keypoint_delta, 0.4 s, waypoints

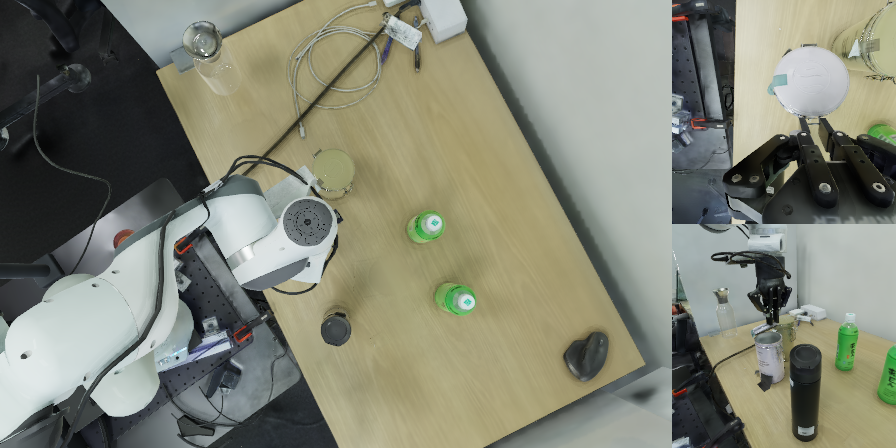R -54 1134 63, -4 100 1, 82 3 57, 18. Camera 1361, 0 100 8, 100 0 0

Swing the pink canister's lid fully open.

R454482548559494459530491437
